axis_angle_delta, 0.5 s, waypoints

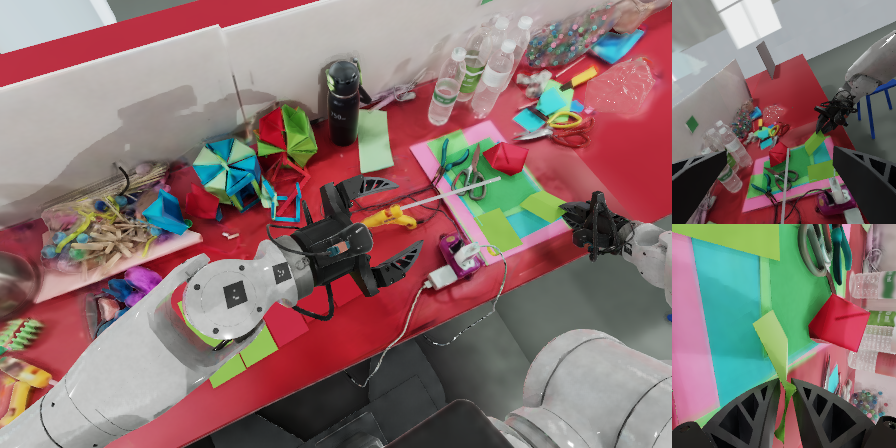R 244 -682 71, 80 -8 -60, 60 -5 80, 9. L 287 -191 413, 5 -97 -25, -92 5 -40, 89. Camera 114 7 892, 39 -21 -90, -48 -88 0

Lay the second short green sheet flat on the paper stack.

right position: -0.4 0.3 -3.5; rotation: 0.60 0.27 -0.75 0.6; gripper: 0.0
left position: 0.0 0.0 0.0; gripper: 8.9
